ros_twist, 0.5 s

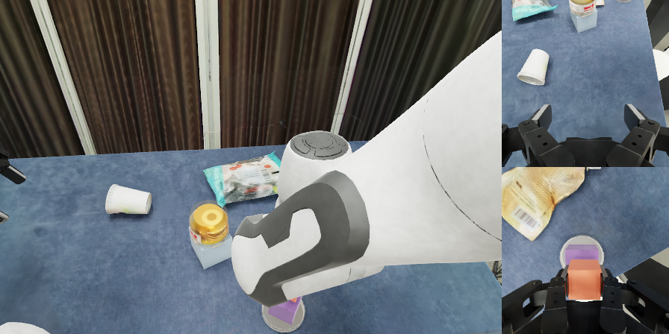R 291 -107 110, 2 -1 -100, -47 -88 0, 31. L 398 384 222, 4 -50 -86, -100 -8 0, 85. Camera -57 -3 722, 73 -5 -68, -4 -100 3

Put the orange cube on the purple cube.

right_twist: {linear: {x: 0.000, y: 0.001, z: 0.001}, angular: {x: 0.00, y: 0.00, z: 0.00}}
right_gripper: {position: 0.031}
left_twist: {linear: {x: 0.000, y: 0.000, z: 0.000}, angular: {x: 0.00, y: 0.00, z: 0.00}}
left_gripper: {position: 0.085}
